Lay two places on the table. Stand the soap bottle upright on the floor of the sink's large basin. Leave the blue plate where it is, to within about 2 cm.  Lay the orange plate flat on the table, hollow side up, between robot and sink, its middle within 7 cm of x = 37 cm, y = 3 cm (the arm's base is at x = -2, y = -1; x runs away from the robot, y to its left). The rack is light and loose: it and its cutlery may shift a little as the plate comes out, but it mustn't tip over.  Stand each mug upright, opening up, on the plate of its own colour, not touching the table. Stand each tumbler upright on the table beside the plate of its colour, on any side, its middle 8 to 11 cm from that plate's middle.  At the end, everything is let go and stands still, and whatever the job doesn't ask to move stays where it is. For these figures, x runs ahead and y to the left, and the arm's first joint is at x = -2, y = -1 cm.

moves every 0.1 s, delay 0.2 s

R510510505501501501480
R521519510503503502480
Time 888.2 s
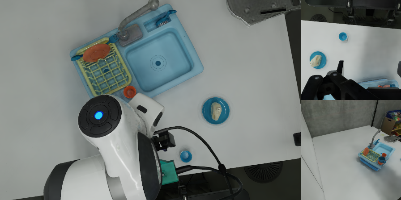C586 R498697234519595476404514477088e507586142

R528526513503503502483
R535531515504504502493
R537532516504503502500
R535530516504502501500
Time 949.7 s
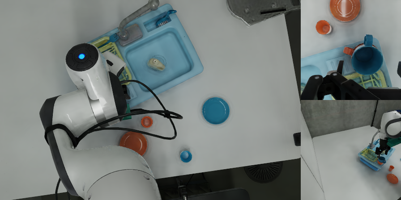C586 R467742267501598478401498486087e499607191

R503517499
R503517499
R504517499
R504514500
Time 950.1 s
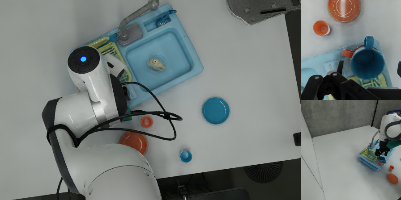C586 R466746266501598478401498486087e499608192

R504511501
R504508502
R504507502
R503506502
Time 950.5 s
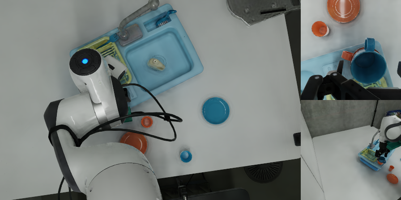C586 R466748265500598478401497486087e499609193

R503505501
R501503501
hold
hold
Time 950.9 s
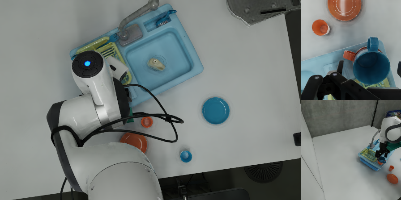C586 R467749266500598480401498486087e499609193

hold
hold
hold
hold
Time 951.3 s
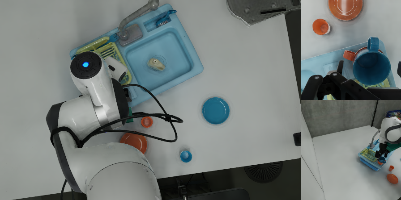C586 R467750266501598480401499485087e499609193

hold
R500499501500500500460
R500499500500500500460
R500499500500500500460
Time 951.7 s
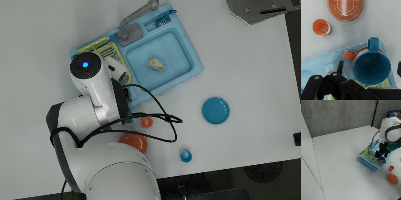C586 R467750266502598480401499486086e499609193

R500499500500500500460
R500499500500500500460
R500499500500500500460
R500499500499500500460
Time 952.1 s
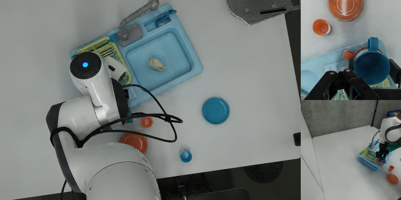C586 R467750266502598480401499486059e499609193

R500499500499500500460
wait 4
R501492497
R502485495
R502478496
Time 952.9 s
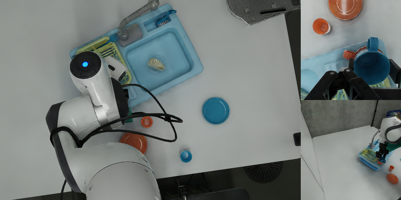C586 R467749266502598480401499486059e499609193

R502472497
R501469499
R500468500
R499476498
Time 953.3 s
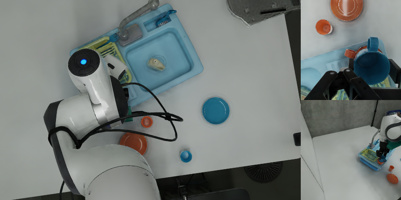C586 R468745267503598480401500486059e499608191

R498485496
R498492495
R497496494
R497497494
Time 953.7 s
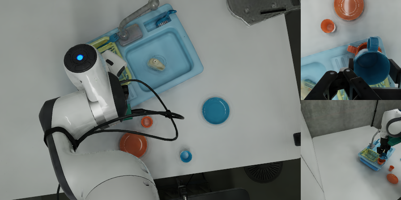C586 R468739268504598481401501486059e499605189

R497497495
R498497496
R500497497
R501498497
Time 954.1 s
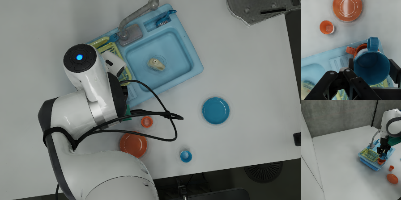C586 R468739267503598480401500486059e499605188

R502499498
R501500498
hold
hold
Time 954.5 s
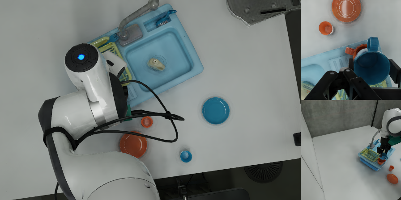C586 R468738267502598479401499486059e500605188

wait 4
R512491501502500500490
R525481500
R538488499503500500490
R546498498504500500490
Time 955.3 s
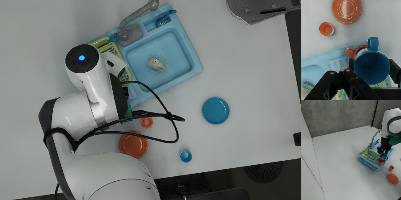C586 R469738266502598479401499486059e500604187

R544508496503500500490
R543517497504500500490
R542521498504500500490
R539520500504500500490
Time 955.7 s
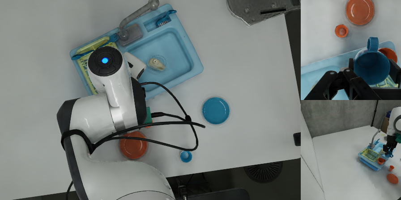C586 R481736265501598481401499486059e504601184

R541519501505499500490
R543519502505499500490
R541519502505499499490
R542520502504499499490
